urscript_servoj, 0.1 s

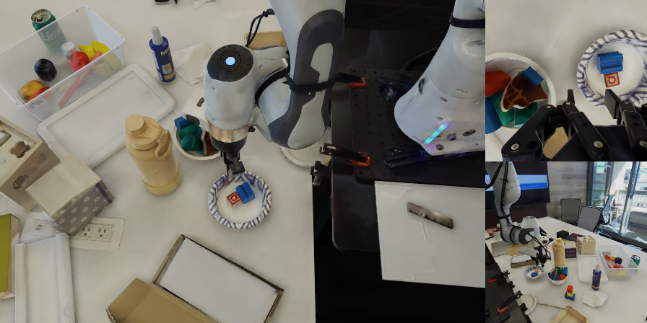R joints 15 32 -3 -145 -11 179 -1, 427 100 114, 4 -2 -100, -39 92 -3, 44. Camera 364 511 921, 3 -46 -89, -100 -8 0
servoj([0.2588, 0.5628, -0.0555, -2.5244, -0.1990, 3.1268, -0.0088])
rq_move(126)

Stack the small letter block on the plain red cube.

servoj([0.2890, 0.6323, 0.0068, -2.4373, -0.2857, 3.0450, -0.1264])
rq_move(127)
